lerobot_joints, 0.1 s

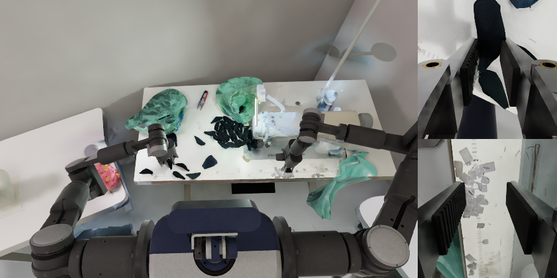R joints -7 51 -2 -111 77 85 -17, 379 -309 91, 10 -1 -99, 99 -1 10, 35. L joints -131 -78 162 -108 -44 105 -111, 416 186 40, 1 -1 -100, 51 -86 1, 19. Camera -44 3 1221, 44 0 -90, -2 -100 -2
{"right_j1.pos": -6.8, "right_j2.pos": 50.8, "right_j3.pos": -2.1, "right_j4.pos": -110.8, "right_j5.pos": 77.1, "right_j6.pos": 84.6, "right_j7.pos": -16.7, "right_grip.pos": 47, "left_j1.pos": -131.2, "left_j2.pos": -77.6, "left_j3.pos": 162.2, "left_j4.pos": -107.8, "left_j5.pos": -44.3, "left_j6.pos": 105.2, "left_j7.pos": -111.2, "left_grip.pos": 25}

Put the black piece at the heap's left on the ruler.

{"right_j1.pos": -6.8, "right_j2.pos": 50.8, "right_j3.pos": -2.1, "right_j4.pos": -110.8, "right_j5.pos": 77.1, "right_j6.pos": 84.6, "right_j7.pos": -16.7, "right_grip.pos": 49, "left_j1.pos": -131.1, "left_j2.pos": -75.6, "left_j3.pos": 163.4, "left_j4.pos": -110.0, "left_j5.pos": -45.0, "left_j6.pos": 104.8, "left_j7.pos": -111.9, "left_grip.pos": 23}
